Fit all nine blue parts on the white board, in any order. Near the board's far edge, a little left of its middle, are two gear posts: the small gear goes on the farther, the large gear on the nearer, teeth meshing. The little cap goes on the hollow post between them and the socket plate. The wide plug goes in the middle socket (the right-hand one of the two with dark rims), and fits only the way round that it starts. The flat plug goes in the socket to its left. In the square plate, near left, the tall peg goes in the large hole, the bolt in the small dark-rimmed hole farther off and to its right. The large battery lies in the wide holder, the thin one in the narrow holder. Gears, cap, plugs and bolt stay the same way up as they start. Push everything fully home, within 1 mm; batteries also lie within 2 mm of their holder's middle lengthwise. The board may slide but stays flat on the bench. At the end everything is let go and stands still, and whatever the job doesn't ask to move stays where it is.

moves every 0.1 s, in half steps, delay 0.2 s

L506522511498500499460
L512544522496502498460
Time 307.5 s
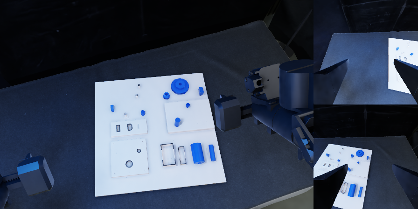C563 R544626321477566571595502530086 L425625280475566571595502531086

L529560545493504497460
L539562562493504497478
L552568583488506497500
L556572593486508496500
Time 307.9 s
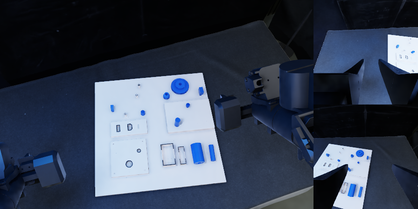C563 R544626321477566571595502530086 L432638290478570568596502528028

L564574605484508496500
L568576611483508493500
L569574614483508493500
L567574613483510495500
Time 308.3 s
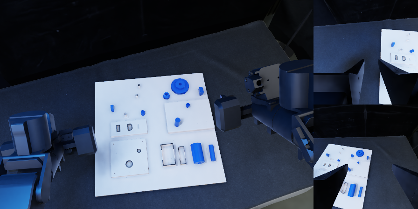C563 R544627321477566571595502530086 L443652308483578561597502523027

L566566606484510496500
L564562601486508496500
L556550589489506495500
L548544577489506495500
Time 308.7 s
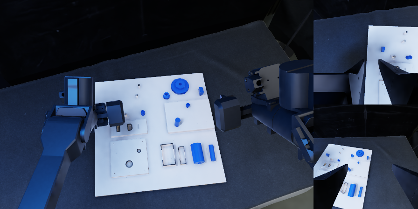C563 R544627321476566571595502530086 L457669332490585551599502517027

L533530551493504497500
L523520533494504498500
L512506518
L504500506
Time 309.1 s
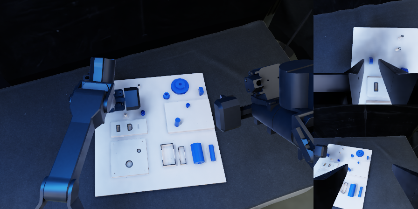C563 R544627321476566571595502530086 L463675341493588547599501514027

L502496501
hold
L501494503
L502496501
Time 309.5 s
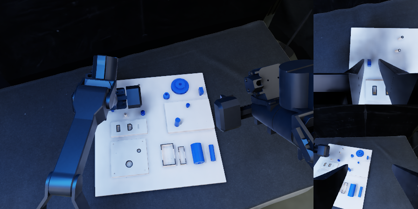C563 R544627321476566571595502530086 L463676341493588546599501514027

hold
hold
hold
hold
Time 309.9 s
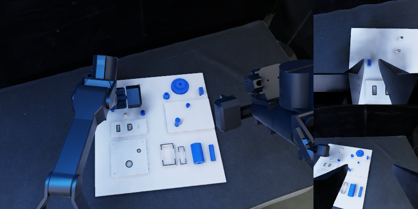C563 R544627321476566571595502530086 L463675342493588546599500514027

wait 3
L499506502
L499512502
L496522500
L496532498
L498538499
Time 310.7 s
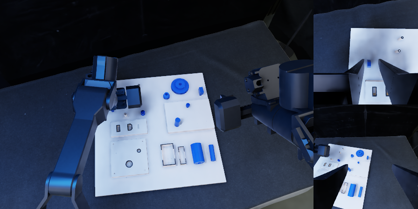C563 R544627321476566571595502530086 L463678342493588547599500514027

L500536500
L500528500
L498522499
L500510500
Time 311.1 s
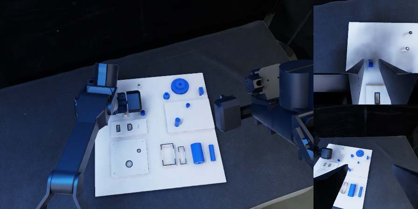C563 R544627321476566571595502530086 L462685341493588547599500514027

L497502501
hold
hold
hold
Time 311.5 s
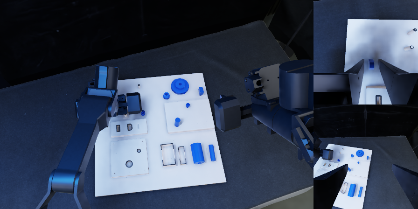C563 R544627321476566571595502530086 L462685342493588547599500514027

hold
L503502499499500502478
L501500498499500502478
L500500500500500500491
hold
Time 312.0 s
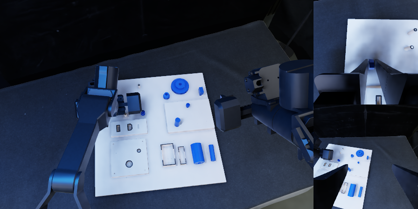C563 R544627321476566571595502530086 L462685341493588546599501514006

hold
hold
L500494500
L500488500
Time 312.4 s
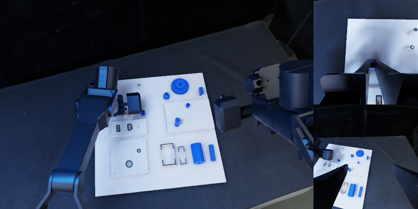C563 R544627321476566571595502530086 L462685341493588546599501514006

L502482496
L500478494
L511482474494502498500
L515492454488502497500
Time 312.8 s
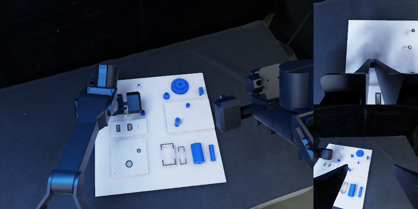C563 R544627321476566571595502530086 L462683341493588546599501514006

L520500437485502500500
L522502431483502499500
L518502442486502498500
L513500458490502498500
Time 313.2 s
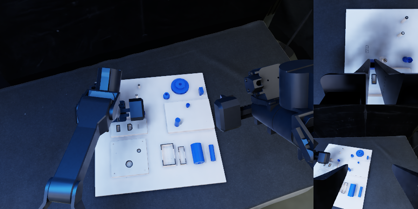C563 R544627321476566571595502530086 L466681330494592538599501512006

L507504479
L505506493
L501506498
L500504500
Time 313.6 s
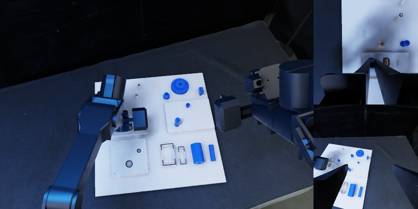C563 R544627321476566571595502530086 L468682325495594534599501511006

hold
hold
hold
hold
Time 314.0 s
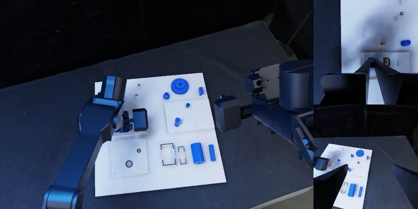C563 R544627321476566571595502530086 L468683325495594534599501511006

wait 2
L499502502
L500506500
L502508501
L501508503
L498506504506500500500
L498504504513500501500
L500504500519500501500
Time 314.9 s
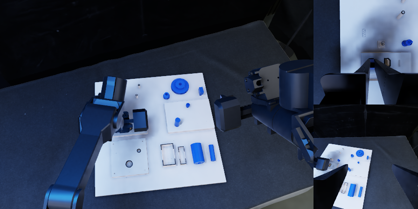C563 R544627321476566571595502530086 L468684325495594535599501511006

L502504496523500503500
L502504496514500502500
L498504499
L499506502
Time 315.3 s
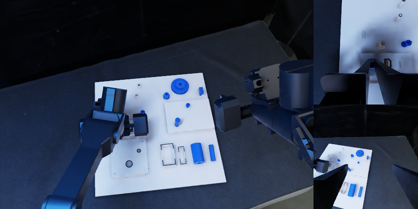C563 R544627321476566571595502530086 L468685324494588546599501511006

L500508500
L499508497
L499508497
L499508497
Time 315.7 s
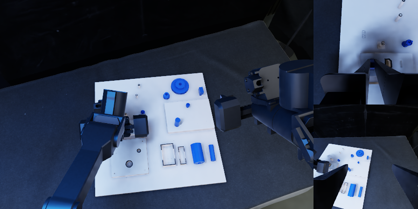C563 R544627321476566571595502530086 L468686324494588547599500511006

hold
L499504497
hold
hold
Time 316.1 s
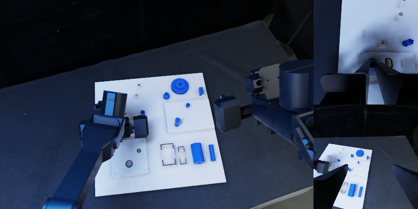C563 R544627321476566571595502530086 L468686324494588547599500511006

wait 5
L502498501500500500523
L502498501500500500523
L502498501500500500514
L504492506
L503484503
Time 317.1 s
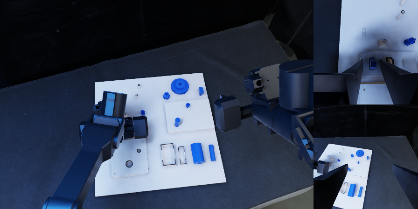C563 R544627321476566571595502530086 L468686324494588546599501512029

L503474503
L505464504
L507456505503502499500
L532464522502512501500
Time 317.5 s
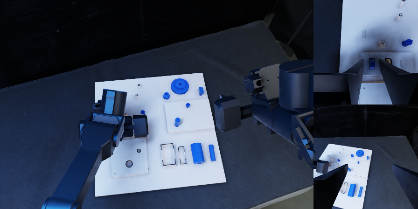C563 R544627321476566571595502530086 L468683324494589546599501511029

L554476538502520501500
L574492551502528501500
L581504556500530500500
L567508548500526500500
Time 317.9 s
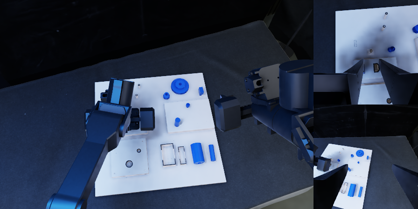C563 R544627321476566571595502530086 L479679332501588547600501497029

L551506534500518500500
L525500519500508500500
L510496506
L501494503
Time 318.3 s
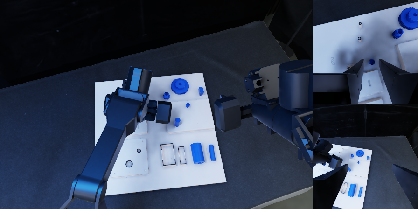C563 R544627321476566571595502530086 L487681338506589545599501486029

L501494503
L502496501
L501496503
L502496501
L502496501
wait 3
L500506500497500501500
L500514500
L500524500496500500500
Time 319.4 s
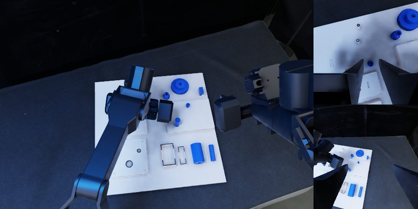C563 R544627321476566571595502530086 L487681338506589546599501486029

L501530498493500501500
L501526498
L498520499
L500512500
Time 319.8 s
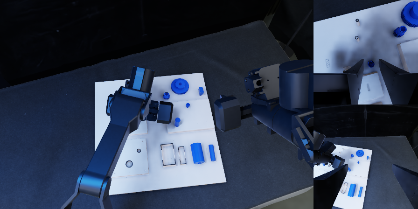C563 R544627321476566571595502530086 L487685338505590542599501486029

hold
hold
hold
L500502500500500500478
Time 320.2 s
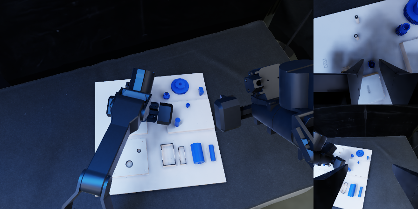C563 R544627321476566571595502530086 L487687338505590542599501486029

L500502500500500500478
L500502500500500500492
hold
hold
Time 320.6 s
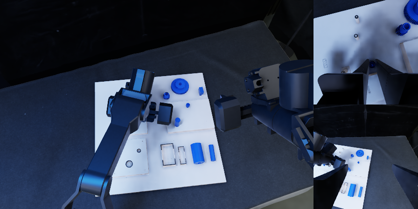C563 R544627321476566571595502530086 L487687338505590542599501486009

hold
L499492497
L501480498
L487468499
L475460498503496499500
L452472495501490498500
L438486492500488500500
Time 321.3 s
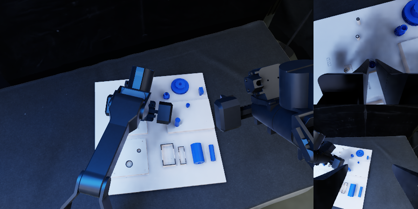C563 R544627321476566571595502530086 L484681337504590543599501488009

L442496493500488500500
L456496497500492500500
L478500500
L493504501
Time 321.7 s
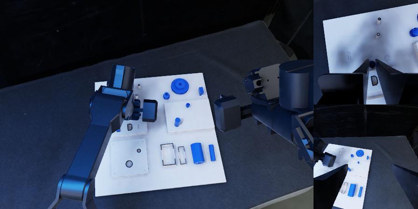C563 R544627321476566571595502530086 L474680336502591542600501495009

L500504500
L500502500
hold
hold
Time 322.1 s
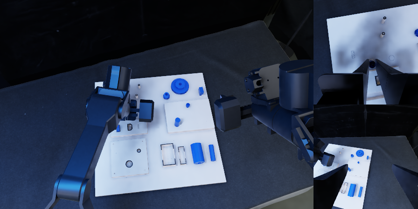C563 R544627321476566571595502530086 L473682336501591542600501495009

hold
L501496503
hold
hold
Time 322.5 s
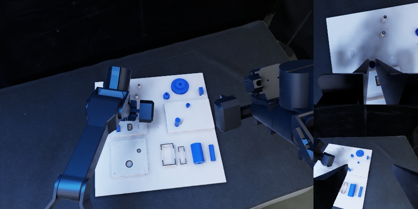C563 R544627321476566571595502530086 L473682336501591542600501495009

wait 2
L500502500
L499504497
L499506497
L499504502
